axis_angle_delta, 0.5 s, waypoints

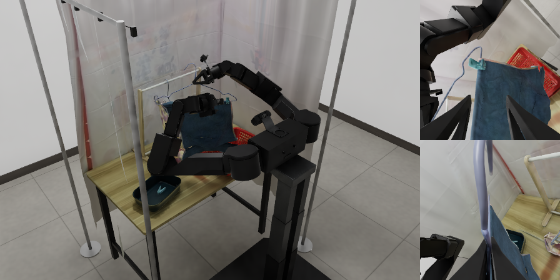R 625 27 553, 43 83 -36, 57 -56 -61, 4. L 448 52 507, 15 -90 -41, -51 28 -81, 43. Base. Camera -668 1066 1343, 62 -55 -56, -66 -75 0

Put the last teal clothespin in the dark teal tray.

right position: 0.3 -0.2 -0.1; rotation: -0.56 0.44 -0.70 0.3; gripper: 0.0
left position: -0.5 -0.9 1.3; rotation: 0.50 -0.50 -0.71 3.4; gripper: 4.4
base: 0.0 0.0 0.0
